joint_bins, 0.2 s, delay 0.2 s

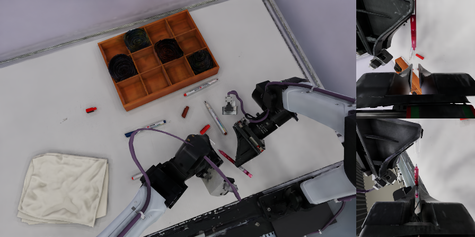R joints -1 101 49 -67 -57 -39, 158 -178 83, -25 84 -48, 25 -42 -87, 9. L joints -60 105 61 -2 11 90, 242 -110 82, 17 -69 -70, -36 62 -70, 15. Camera 152 4 755, 26 -9 -96, -34 -94 0

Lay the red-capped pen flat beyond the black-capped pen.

128 128 128 128 128 128 0 127 128 128 128 127 127 0
